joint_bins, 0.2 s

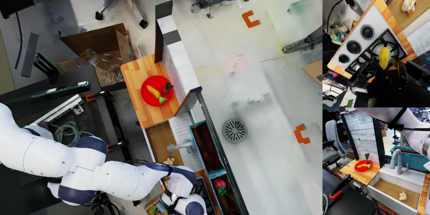R joints -31 83 -13 -52 17 143 -4, 614 -490 162, 13 -12 -98, 65 76 -1, 60. Camera 534 -187 1388, 5 16 -99, 95 -31 0

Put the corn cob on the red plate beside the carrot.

127 134 128 136 127 126 129 172
